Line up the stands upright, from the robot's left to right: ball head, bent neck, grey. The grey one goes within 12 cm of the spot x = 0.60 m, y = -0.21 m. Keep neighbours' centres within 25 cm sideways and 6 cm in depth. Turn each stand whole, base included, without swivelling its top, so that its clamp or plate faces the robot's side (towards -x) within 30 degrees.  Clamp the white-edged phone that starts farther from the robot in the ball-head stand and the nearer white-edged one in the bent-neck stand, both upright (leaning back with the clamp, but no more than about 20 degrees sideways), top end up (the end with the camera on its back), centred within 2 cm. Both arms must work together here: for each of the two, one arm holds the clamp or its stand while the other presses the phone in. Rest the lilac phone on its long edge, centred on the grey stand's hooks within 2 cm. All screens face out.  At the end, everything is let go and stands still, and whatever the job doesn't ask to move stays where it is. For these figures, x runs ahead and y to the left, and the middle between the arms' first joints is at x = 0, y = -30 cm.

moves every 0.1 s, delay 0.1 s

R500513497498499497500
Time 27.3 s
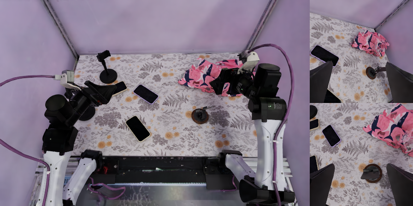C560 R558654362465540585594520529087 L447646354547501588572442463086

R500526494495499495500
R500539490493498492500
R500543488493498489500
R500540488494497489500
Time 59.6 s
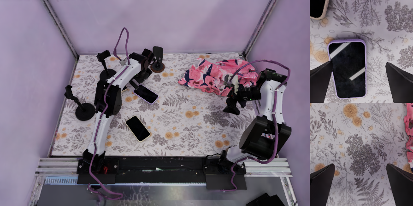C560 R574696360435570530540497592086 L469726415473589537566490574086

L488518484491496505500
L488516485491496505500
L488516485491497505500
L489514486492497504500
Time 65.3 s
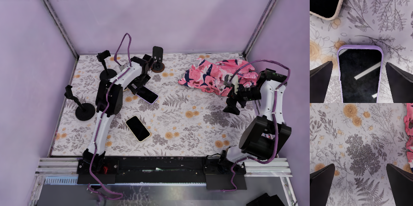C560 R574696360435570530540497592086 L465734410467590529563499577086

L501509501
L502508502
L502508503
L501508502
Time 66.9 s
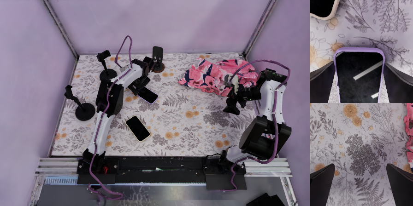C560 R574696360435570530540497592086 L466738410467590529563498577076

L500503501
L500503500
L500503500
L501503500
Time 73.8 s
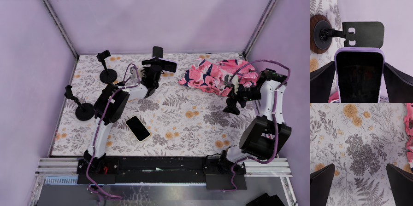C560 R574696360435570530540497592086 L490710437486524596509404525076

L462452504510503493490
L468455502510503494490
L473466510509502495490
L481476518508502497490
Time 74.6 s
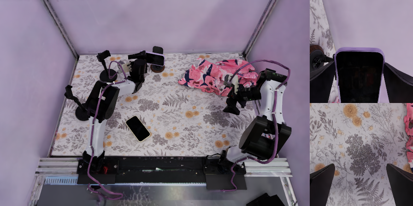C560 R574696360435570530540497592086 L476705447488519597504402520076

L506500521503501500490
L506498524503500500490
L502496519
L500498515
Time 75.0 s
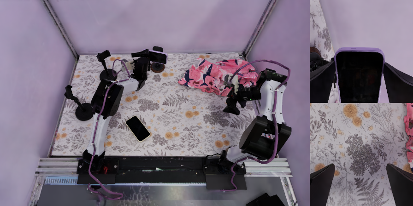C560 R574696360435570530540497592086 L479708453490518598503402519076

L498499513
L498498513
L498499512
L497497509
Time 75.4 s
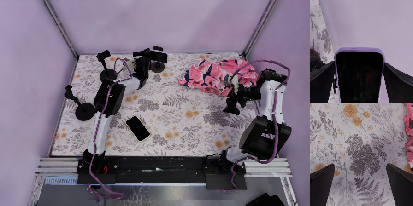C560 R574696360435570530540497592086 L481710456489518598503402519076

L497496509
L498495510
L498496511
L497495510
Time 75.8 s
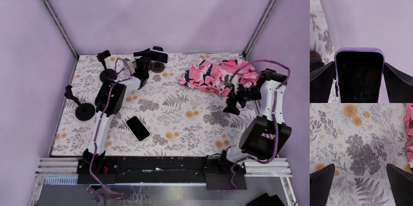C560 R574696360435570530540497592086 L481711457489519598504402519076

L496495507
L496493505
L496491505
L496490505
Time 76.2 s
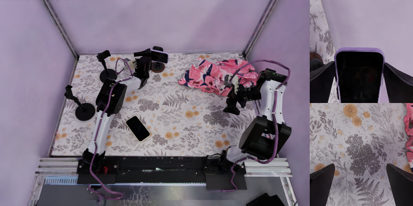C560 R574696360435570530540497592086 L481712458489519598504402519076

L496490505
L496491504
L497494503
L499497501
L501497500
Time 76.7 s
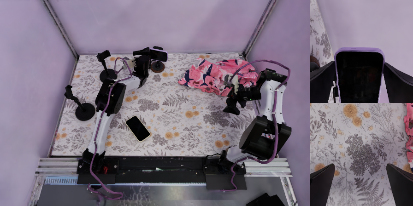C560 R574696360435570530540497592086 L480711459489518598504402518076

L502498500
L502498500
L502498500
L502498500
L502499500
L502499500
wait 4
L501502501
L501504502
L500507503
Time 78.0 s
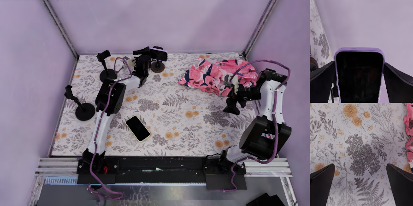C560 R574696360435570530540497592086 L480710460489517598504402517076

L501509503
L500507502
L501506500
L500506499
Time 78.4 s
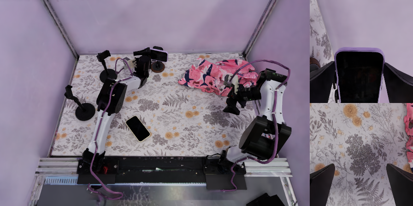C560 R574696360435570530540497592086 L480712460489517598503402517076

L500507498
L499509498
L498509498
L498509497
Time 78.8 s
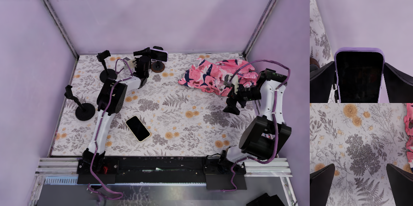C560 R574696360435570530540497592086 L481712461489516598503401516076

L498509497499500500514
L498509497498500501512
L498509497498500501511
L498513496497500501500
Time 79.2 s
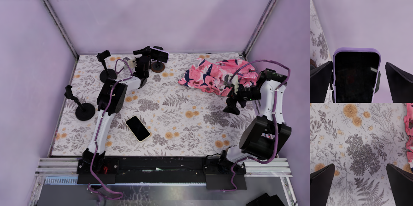C560 R574696360435570530540497592086 L481711461489514598502401514086

L498514496496500502500
L498514496496500502500
L498513497496500502500
L499511497497500501500
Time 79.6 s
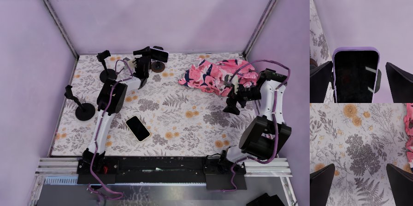C560 R574696360435570530540497592086 L481712460489514598502401515086

L499507498
L500506499
L499505499
L499504500
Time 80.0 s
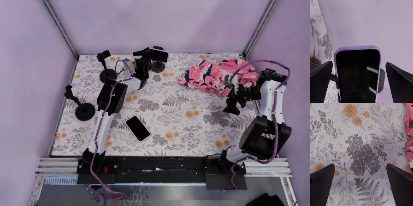C560 R574696360435570530540497592086 L480714460489515598503401516086

L500504500
L500503500
L500503500
L500502500
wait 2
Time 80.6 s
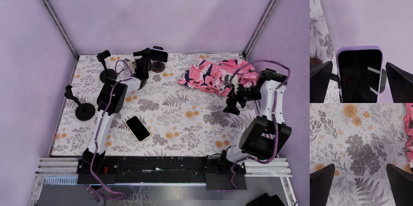C560 R574696360435570530540497592086 L480714460489516598503401517086

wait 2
L499501498
L499502496
L497503492
L496500489
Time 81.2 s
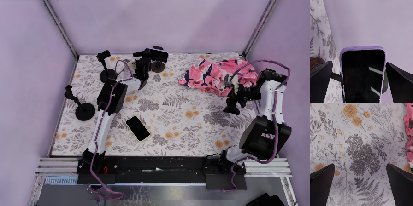C560 R574696360435570530540497592086 L480716459489518598504402518086

L495492485
L494480482504500498500
L492465479506500498500
L492451477509499497500
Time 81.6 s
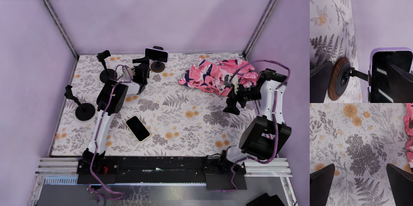C560 R574696360435570530540497592086 L476727453488525596508404526086

L488444474509498500470
L484447471507497503470
L477456468504495509479
L471463467501493514500
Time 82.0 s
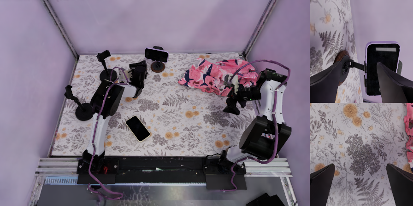C560 R574696360435570530540497592086 L472721444487525596509404526057

L473469474501493514500
L471474473499493516500
L469479471497492518500
L469484470496492518500
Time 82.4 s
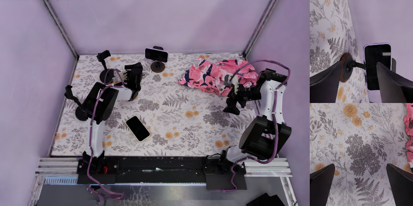C560 R574696360435570530540497592086 L465716435480525595519406529057

L468483469496492520500
L466483467495491521500
L468484469495492520500
L466484468494491520500
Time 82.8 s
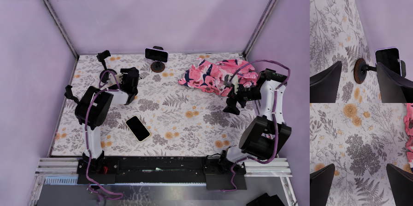C560 R574696360435570530540497592086 L456715426471527592532412536057

L465485467494491521500
L469489470494492518500
L467490468494491519500
L466489467493491520500
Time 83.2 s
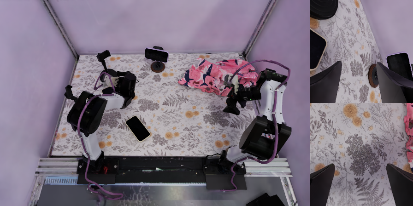C560 R574696360435570530540497592086 L448713418462527588543421543057

L466490467493491520500
L465488466493491521500
L463489464493491522500
L465491466493491521500
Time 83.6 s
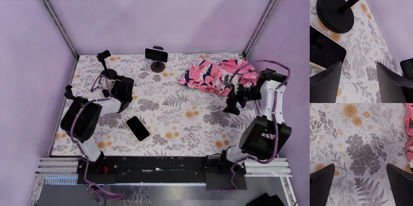C560 R574696360435570530540497592086 L440712409453526584552431550057

L464491464492491522500
L463490464492490522500
L466491465493491521500
L464490464492490521500
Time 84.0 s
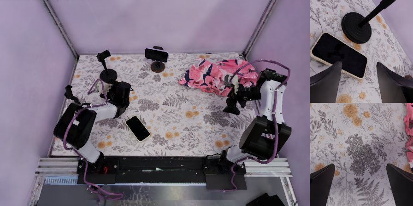C560 R574696360435570530540497592086 L431712400444522580560445558057

L463490463492490522500
L466490466493491520500
L464490464492490521500
L463488464493490521500
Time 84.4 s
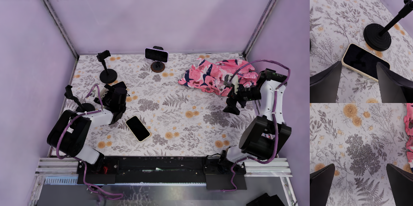C560 R574696360435570530540497592086 L422711390436518575565461565057

L466488467494490519500
L466487466494490520500
L467487468495490519500
L468488470495490518500
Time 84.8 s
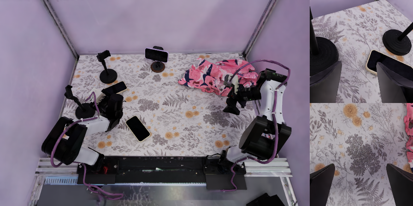C560 R574696360435570530540497592086 L414711381430511571568478570057

L471487473496490515500
L476485478498491512500
L479486481499492510500
L481489483499493509500
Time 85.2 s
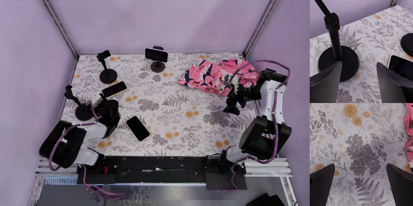C560 R574696360435570530540497592086 L407710374426505567567491574057

L484491486499493507500
L486492487499494506500
L487494488499494506500
L487496487498495506500
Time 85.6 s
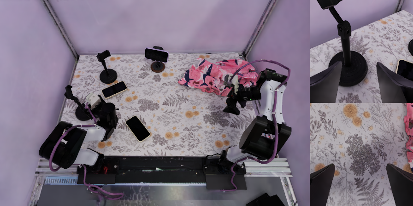C560 R574696360435570530540497592086 L404708371424501565565495576057

L487497488498495506500
L489496490498495504500
L491497492499495503500
L493498494499496502500
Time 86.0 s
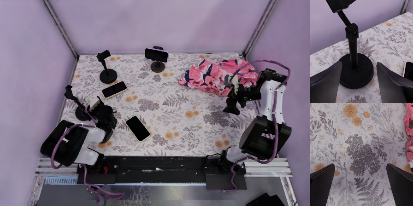C560 R574696360435570530540497592086 L402708369423498564564499577057

L494498494499496502500
L494500494498497502500
L494501494498497502500
L495502495498497501500
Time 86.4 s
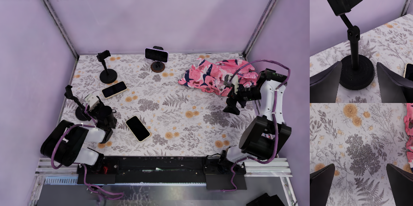C560 R574696360435570530540497592086 L401707368422497563563499578057

L497501498
hold
hold
hold
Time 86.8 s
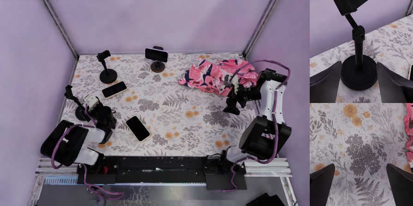C560 R574696360435570530540497592086 L400707367421497561561500579057

hold
hold
L501498502
L501498502
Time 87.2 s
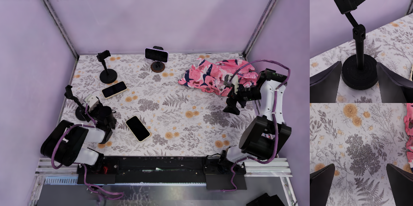C560 R574696360435570530540497592086 L400708367421498561561502579057

L501497502
L502497502
L501497502
L501497502
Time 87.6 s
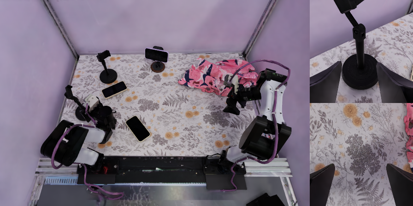C560 R574696360435570530540497592086 L400708367421498561561503579057

L501498501
L501498501
hold
hold
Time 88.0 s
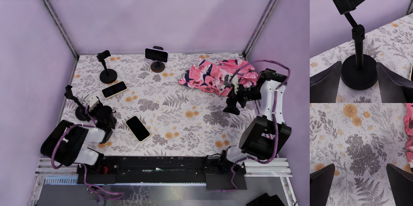C560 R574696360435570530540497592086 L400707367421498561561501579057

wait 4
L493504504
L486507508
L479512514
L479514517500503501500
L485511517500505501500
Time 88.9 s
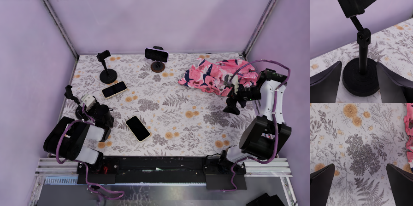C560 R574696360435570530540497592086 L395709369418498557557500582057

L489504518502506501500
L492499517502506501500
L492499516501505501500
L493501513499504502500
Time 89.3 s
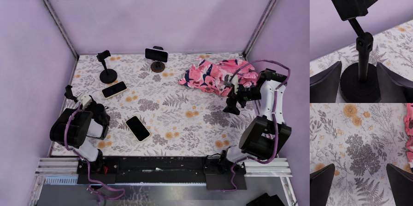C560 R574696360435570530540497592086 L390711373419498558558498581057

L496503510498504502500
L496504509497503502500
L495503508497503502500
L494502508498503502500
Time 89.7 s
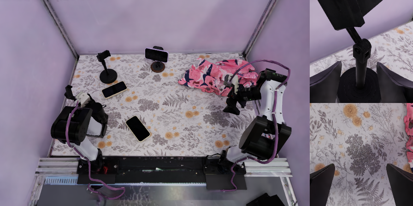C560 R574696360435570530540497592086 L388712375419497559559497581057

L494504508497503502500
L497504506497503502500
L500503505497503502500
L501502504497502502500
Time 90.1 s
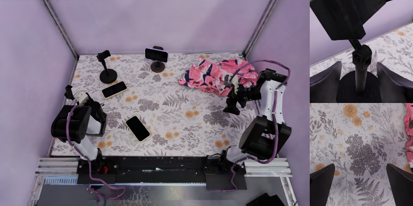C560 R574696360435570530540497592086 L386712376419497559559497581057

L501503503497502502500
L501503503497502502460
L500504502497502502460
L500503501497502501460
